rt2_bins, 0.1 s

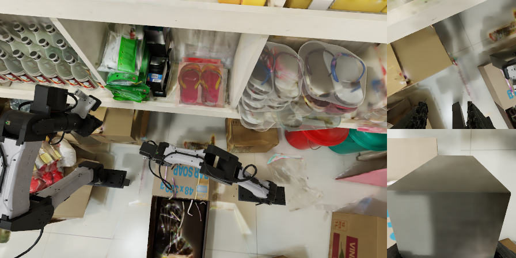R 149 92 292, 26 6 -97, 97 -3 25, 46. L 181 327 599, 41 -19 -89, -42 -91 0, 35. Camera -47 -48 1233, 35 2 -94, 10 -100 1

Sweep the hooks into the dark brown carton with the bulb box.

0 128 128 123 128 128 128 253 128 128 128 128 128 128 156
